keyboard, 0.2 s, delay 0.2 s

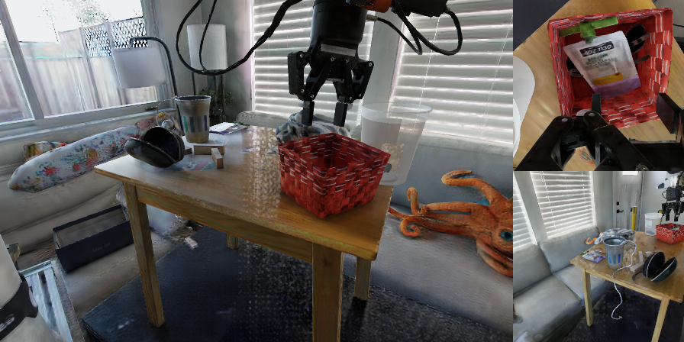R 106 97 430, -9 99 -9, -92 -12 -36, 58. Camera 226, -1 39 92, 100 2 0

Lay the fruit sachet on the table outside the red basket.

> d7 f1 s6 q2
